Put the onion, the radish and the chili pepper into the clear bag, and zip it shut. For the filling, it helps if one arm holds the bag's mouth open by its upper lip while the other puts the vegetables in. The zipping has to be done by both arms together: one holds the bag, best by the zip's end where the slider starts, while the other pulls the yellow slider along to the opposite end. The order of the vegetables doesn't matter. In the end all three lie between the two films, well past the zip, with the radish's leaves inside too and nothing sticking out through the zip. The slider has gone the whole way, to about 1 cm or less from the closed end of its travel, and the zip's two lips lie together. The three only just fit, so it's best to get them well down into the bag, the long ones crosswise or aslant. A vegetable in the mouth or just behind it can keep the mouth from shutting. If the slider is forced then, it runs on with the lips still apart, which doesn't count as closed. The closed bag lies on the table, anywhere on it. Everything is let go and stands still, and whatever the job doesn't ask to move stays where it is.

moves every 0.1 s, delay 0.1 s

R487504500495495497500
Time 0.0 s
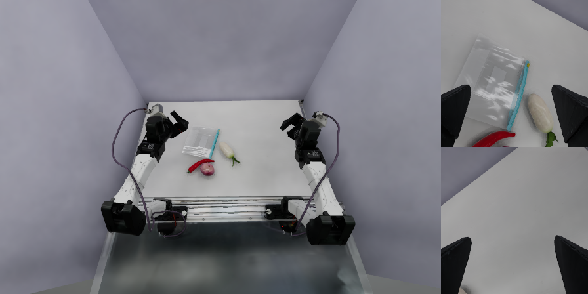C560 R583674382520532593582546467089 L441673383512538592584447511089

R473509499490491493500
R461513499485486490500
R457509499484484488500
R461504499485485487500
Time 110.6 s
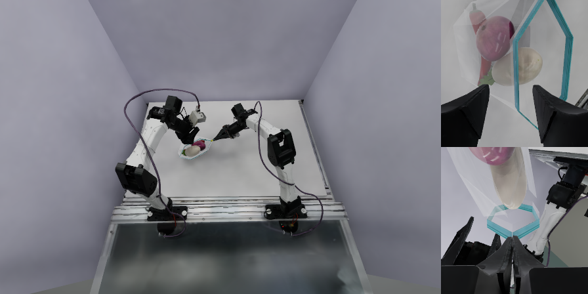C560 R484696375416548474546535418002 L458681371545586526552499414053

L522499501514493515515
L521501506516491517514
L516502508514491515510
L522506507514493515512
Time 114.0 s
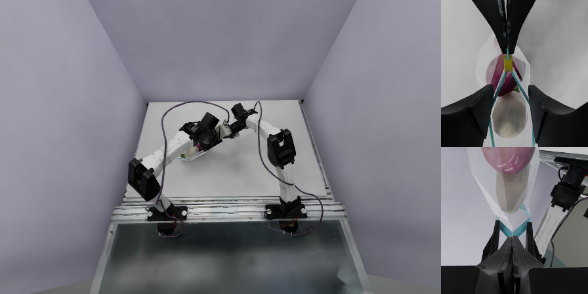C560 R484696375416548474546536419002 L476691371520586547550532420039

L501478494
L512470498
R502501501 L524465503
R503505503502501498498 L525470506
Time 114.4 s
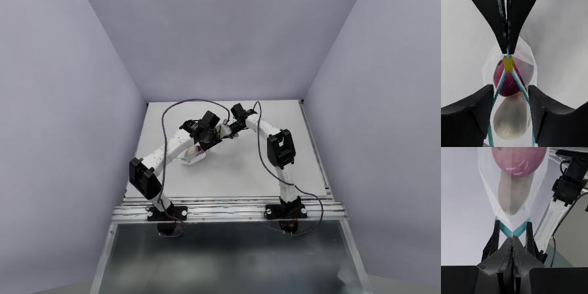C560 R483693374415544472545535418002 L475688370516588544550531419039

R503509504504501495498 L524475506505501496490
R501511502504501494498 L521477505507501493490
R500510501504501495499 L520477504507502492490
R500510501504500495498 L520477504507502492490
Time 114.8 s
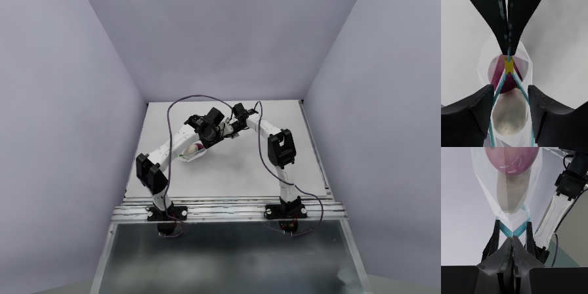C560 R484693374414542472544535417002 L476687371511590541550531419038

R500510501504501495498 L520477504508502492490
R500510502503501495498 L520477505507502492490
R500511502503501495498 L519479505507502492490
R500513502502501495498 L519482506506503491490
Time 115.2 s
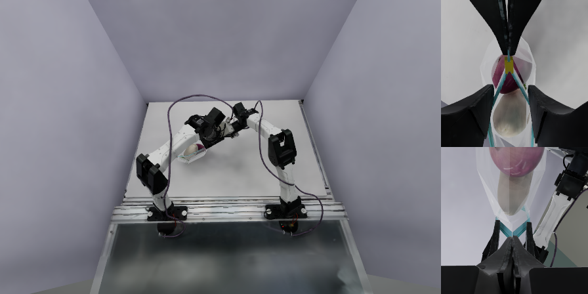C560 R484691374414542472544537418002 L476686370510590543550533420038

R500516503501501495498 L517487506505503492490
R500515502501501495498 L515490506505502493490
R499515502500501495498 L513492506504502493490
R499514502500501496498 L512493506504502494490
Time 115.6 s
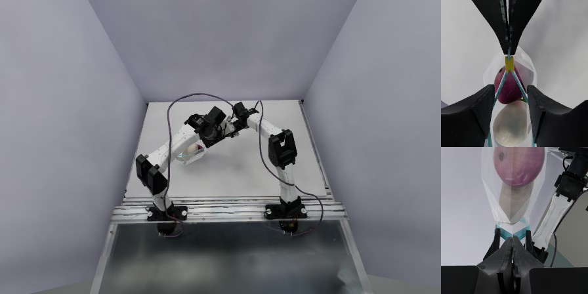C560 R484691374414543473544537418002 L478684370511589544550533420037

R499514502500501496498 L511493506504502494490
R499513502500500496498 L509494504503502495489
R499511500 L501497501
R498502498497499503498 L490506493496500503515
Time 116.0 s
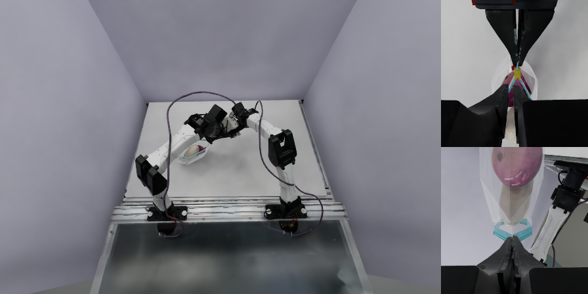C560 R484696375418552476546536419002 L484678374522582552553535423014

R498493499496499506498 L482522486490500510500
R498492499496499506498 L481530485488500512500
R498492499496499506498 L482531485487500512500
R498492499497499506498 L483529485488499511500
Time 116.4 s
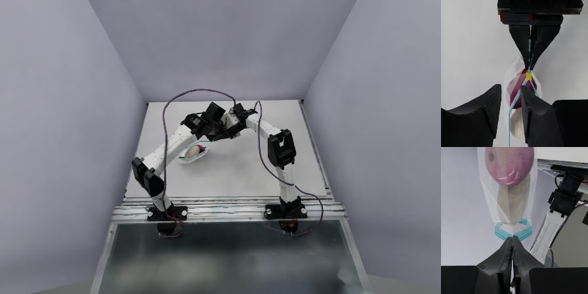C560 R484697375418552475547535419002 L484675375525579555553537424022

R499492499498499505498 L486523487490499509500
R499491500498500504498 L489517490492499507500
R499491500499500504498 L492509493495499504500
R500492500499500503498 L495503497498499502500
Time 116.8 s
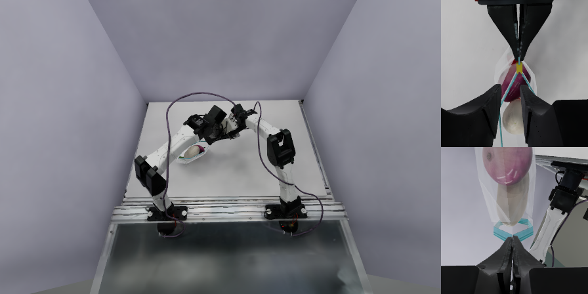C560 R484697374418550474547534419002 L482681372518586548550534421022

R500493500 L498500499
R500495500
R501496501 L500498501
R501497501
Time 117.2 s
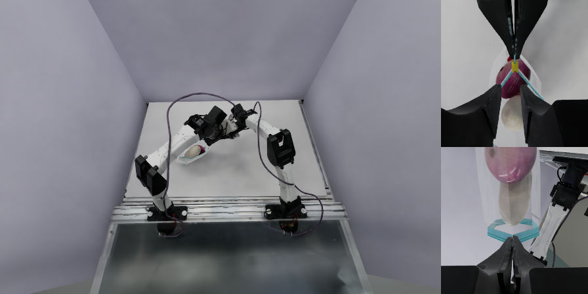C560 R484696374417548473546534418002 L481682371517587547550534420022

R501497501
R501497501
R500497500
R500497500
R500498500
R501498501
R501498500
R500498500
R500498500
R500498500
R500498500
R500498500
hold
R501499500502501499498 L495501497500500500500
R501500500503502497498 L488503494500500502500
R501501500504502495498 L483504490500499503500
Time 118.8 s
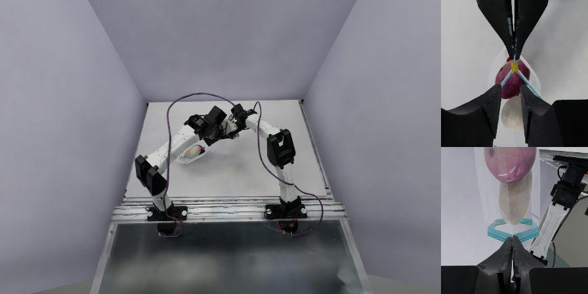C560 R484696374416548473546534418002 L481683371516587546550533420022

R502502500505503493498 L480500488
R502503501506504492498 L480496488502499502495
R502504501506504491498 L479496489503499503495
R502505500506504491498 L480498491503499503494
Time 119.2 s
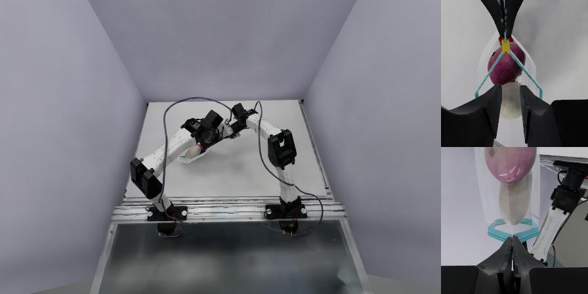C560 R484696375418551476546535418002 L475685367514588545550533420020

R501506500506504490498 L479501490502499504500
R500507499505504490498 L480501491502499504500
R500507498505503491498 L482499493503499504500
R499508498505503492498 L485498494503500504500
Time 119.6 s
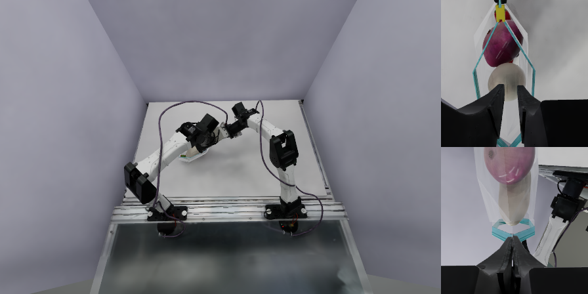C560 R485696375420557481545536418002 L470686363510589545551534421016

R499508498504502493498 L489498497503500503500
R499508499503502494498 L490498498502501503500
R499507499503501495498 L490499498502501503500
R499508499503501495498 L489499498502501503500
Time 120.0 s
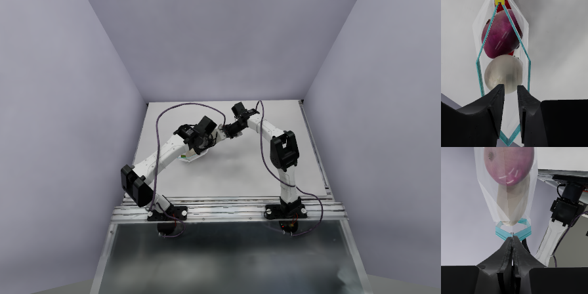C560 R485696375421559482545536418002 L467687361509589545551535421016

R500507499502501495498 L489498497502501503500
R501508499501501495498 L489497497502501503500
R502508501500501496498 L492497498502501503500
R502508501499501497498 L494498499502501503500
